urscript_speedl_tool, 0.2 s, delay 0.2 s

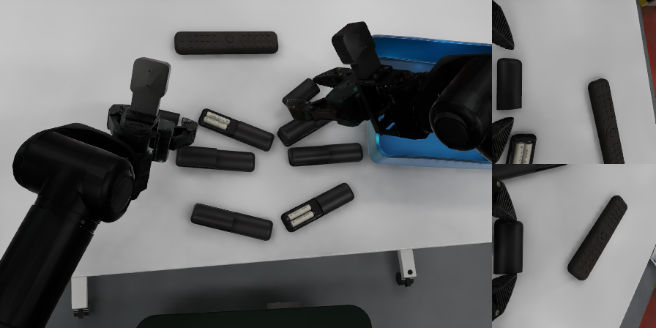R 225 837 431, -42 79 45, 73 -1 68, 65. L -30 859 379, 11 78 62, 98 0 -18, 83. Camera 872, 14 94 32, 99 -14 0

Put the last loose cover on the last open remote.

speedl(in_tool([-0.188, -0.187, -0.143, -0.24, 0.00, 0.23]), a=5) # right
rq_move(94) # right
speedl(in_tool([-0.002, 0.002, 0.002, 0.00, 0.00, 0.00]), a=5) # left
rq_move(94) # left
